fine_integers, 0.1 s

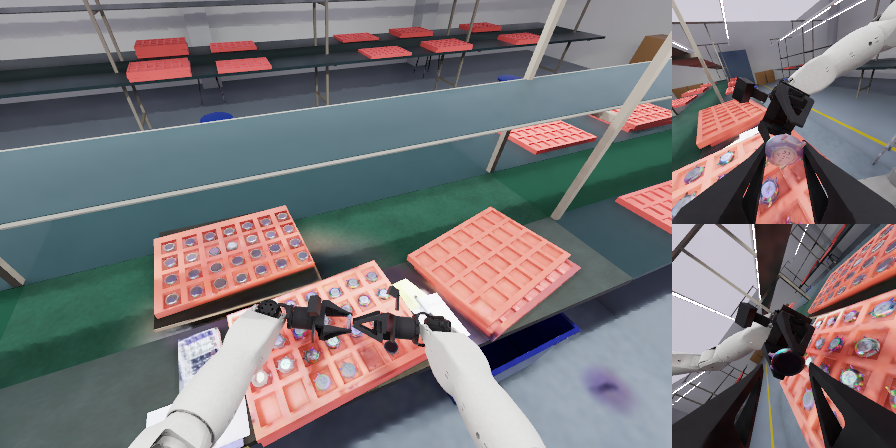R 564 -7 222, 8 100 5, 58 0 -81, 54. L 567 18 220, -8 -100 -5, -98 9 -15, 42. Base. Camera 157 60 948, 74 -1 -68, -1 -100 1
56421,-749,22177,-14892,-4105,-5565,5437,56689,1796,22034,10974,-13948,12338,4217,0,0,0

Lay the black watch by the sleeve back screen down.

56051,-3167,22009,-14916,-4297,-5439,5423,57064,1683,22233,11223,-14086,12340,3229,0,1,4
